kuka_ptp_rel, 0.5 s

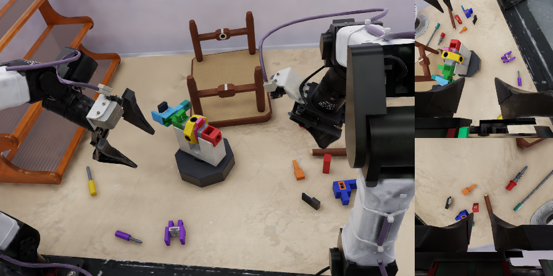R joints 2 92 67 -55 -20 -73, 306 -264 96, 14 35 -93, 97 -23 5, 42. L joints -20 79 57 -48 55 84, 224 97 152, -12 -83 -55, -93 29 -23, 77. Camera -250 -196 701, 65 21 -73, 14 -98 -16

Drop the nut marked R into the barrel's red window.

R: PTP_REL {A1 -1.12, A2 0.64, A3 -0.62, A4 -0.99, A5 0.43, A6 -2.84}
R: GRIP(42.3)
L: GRIP(77.0)
